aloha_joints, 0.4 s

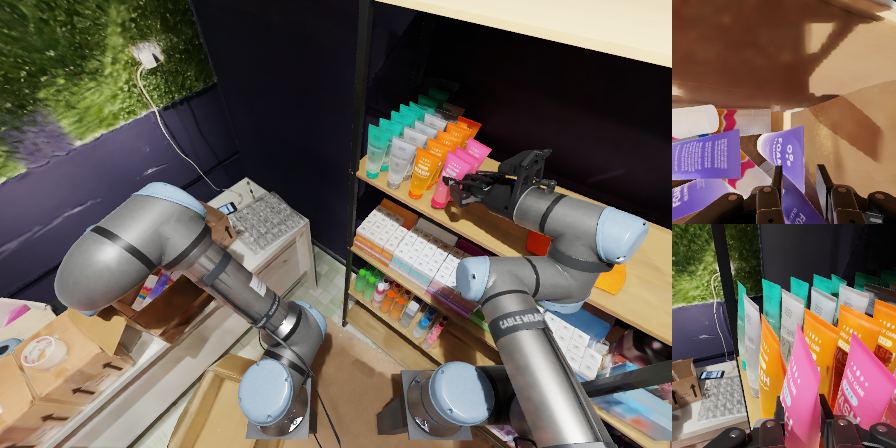R joints -89 -54 -133 -17 119 -12, 392 -209 654, 80 50 -34, 53 -85 0, 27. L joints -24 -128 -99 -33 70 3, 485 731 173, 38 1 -92, 80 -49 33, 30. Camera -92 57 1097, 62 0 -78, 0 -100 0
[-0.427, -2.239, -1.724, -0.571, 1.221, 0.053, 0.34, -1.557, -0.936, -2.320, -0.291, 2.085, -0.211, 0.31]

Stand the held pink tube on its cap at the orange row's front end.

[-0.435, -2.268, -1.708, -0.566, 1.226, 0.051, 0.34, -1.553, -0.936, -2.333, -0.275, 2.079, -0.217, 0.00]
